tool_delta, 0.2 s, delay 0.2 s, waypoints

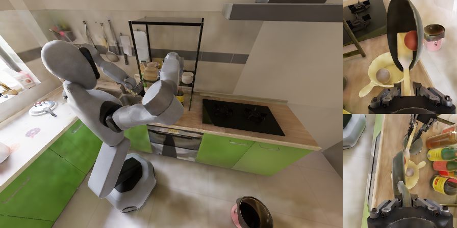R 11 512 737, 1 93 36, 2 -36 93, 16. L -138 706 849, 72 67 -21, -40 15 -91, 24. Camera 861, 0 69 72, 100 0 0

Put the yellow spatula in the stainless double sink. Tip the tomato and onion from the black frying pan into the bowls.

R506475501487501499484 L502504494498496500476
